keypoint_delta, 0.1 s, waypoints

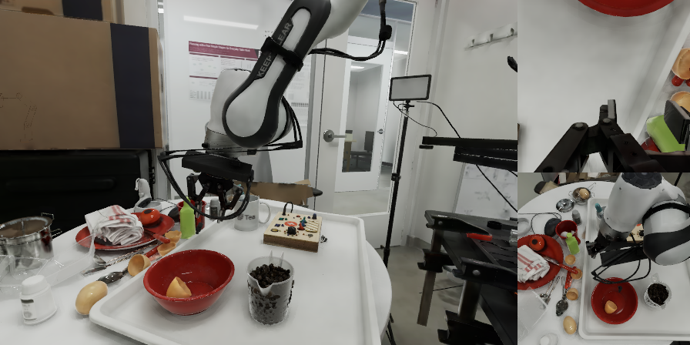R -117 226 585, -22 97 11, -97 -22 3, 46. Camera 336, 0 19 98, 100 -2 0

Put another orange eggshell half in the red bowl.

R439523547485499516479489496
